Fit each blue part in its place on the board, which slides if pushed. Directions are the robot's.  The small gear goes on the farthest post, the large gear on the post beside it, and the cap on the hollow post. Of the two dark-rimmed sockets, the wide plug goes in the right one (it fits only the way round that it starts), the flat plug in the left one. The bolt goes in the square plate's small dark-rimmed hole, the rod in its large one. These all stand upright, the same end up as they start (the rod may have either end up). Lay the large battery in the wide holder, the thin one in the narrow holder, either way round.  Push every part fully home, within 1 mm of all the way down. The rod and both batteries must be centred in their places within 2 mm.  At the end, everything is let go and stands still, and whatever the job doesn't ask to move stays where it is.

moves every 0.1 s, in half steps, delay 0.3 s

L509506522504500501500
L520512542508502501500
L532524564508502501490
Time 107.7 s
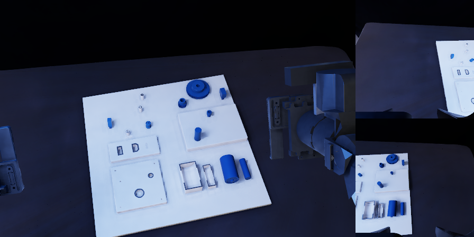C555 R551650343491569572599498514074 L425649324487568572598499519073

L539544575506500501490
L540562581502498500500
L523556556
L522558552498494500493
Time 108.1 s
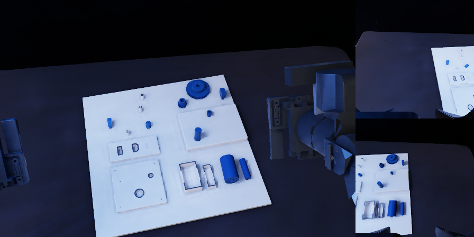C555 R551650343491569572599498514074 L428647330488563577599499515063

L526562555498494500493
L536572567498496500500
L532570556
L530564555498496500493
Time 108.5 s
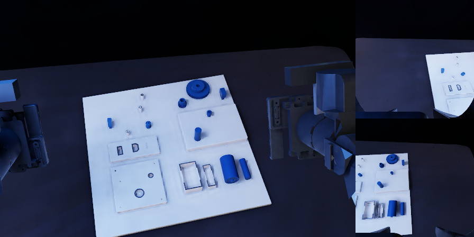C555 R551650343491569572599498514074 L434650340489559580599499514056

L531560560500496500494
L539562571500498498500
L533554560
L533548562502498498493
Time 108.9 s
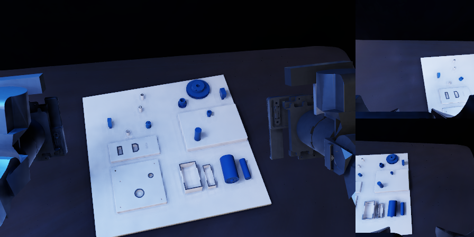C555 R551650343491569572599498514074 L439657349490558581599499513049

L534542566506498501493
L541550575506498501500
L535550560
L533554558500498500493
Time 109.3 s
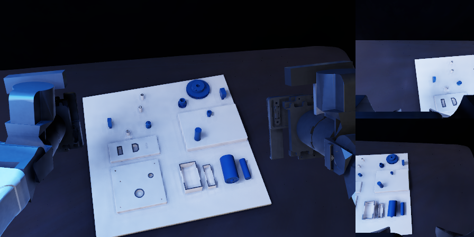C555 R551650343491569572599498514074 L444664356491559581599498512046

L535554562502496500493
L541558573504498501500
L536556556
L533552558502498498495
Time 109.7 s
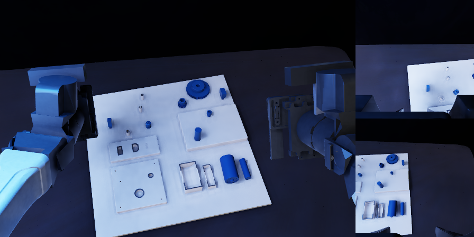C555 R551650343491569572599498514074 L450669367493556583599498510035

L530540568506496499495
L533534584512496498500
L527536561509498497500
L514560525496498499500
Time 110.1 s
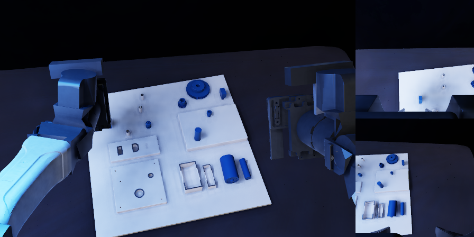C555 R551650343491569572599498514074 L456674377494553585600498509029

L500578498486496502500
L498586489481496503500
L498582489481496503500
L496582487481496503500
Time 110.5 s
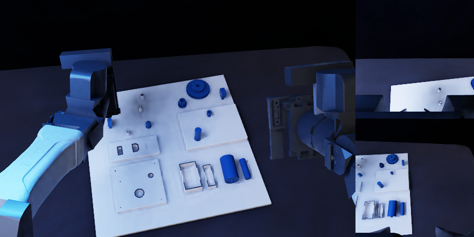C555 R551650343491569572599498514074 L459675386494548588600497508027

L494580485481496503500
L493582483481496503500
L493584481479496503500
L491584480479496505500
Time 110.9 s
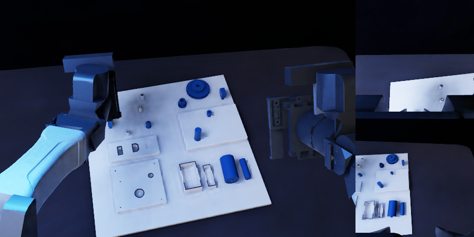C555 R551650343491569572599498514074 L459679386494550586600497508027

L491586480481496503500
L491586480481496503500
L493582481483496503500
L493582481483496503500
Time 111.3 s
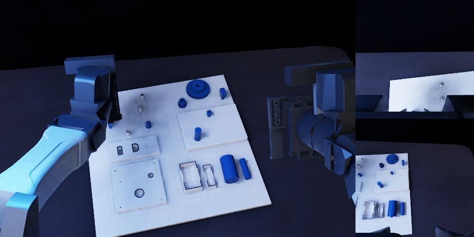C555 R551650343491569572599498514074 L459681385494551586600498509027

L493582481483496503500
L491580478483496503500
L491578478483496503500
L491576478483496503500
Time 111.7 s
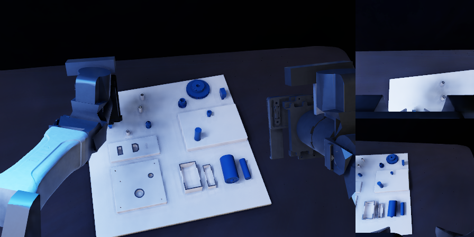C555 R551650343491569572599498514074 L459682386494552585600498509027

L491576478483496503500
L491576478483496503500
L491568478486496502500
L494544485489496502500
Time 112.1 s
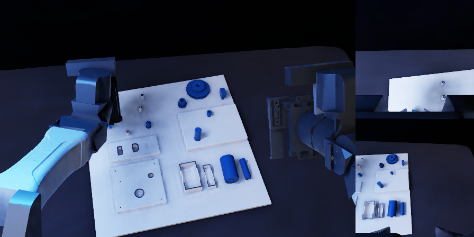C555 R551650343491569572599498514074 L459683386494552585600498509027

L497512495
L499492504
L501488504
L503488505
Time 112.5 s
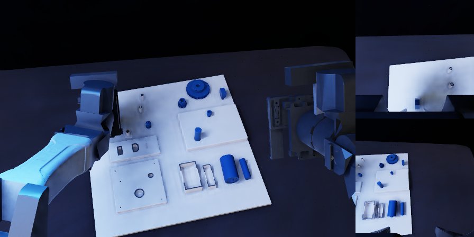C555 R551650343491569572599498514074 L458693382491559581599501510027

L504488503
L503488505
L503488505
L504488503
L504490503
L504490503
L502492500
L502494500
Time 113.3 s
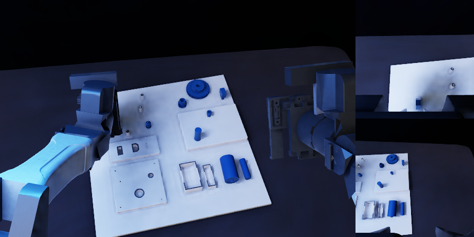C555 R551650343491569572599498514074 L458693383491558581599501511027

hold
hold
hold
hold
